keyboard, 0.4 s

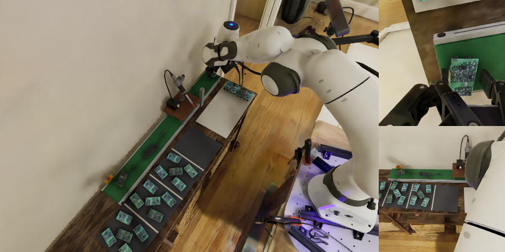R 130 925 901, -14 98 15, -71 0 -70, 47. Camera 993, 0 86 51, 100 0 0

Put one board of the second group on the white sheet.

> d9 r35 s34
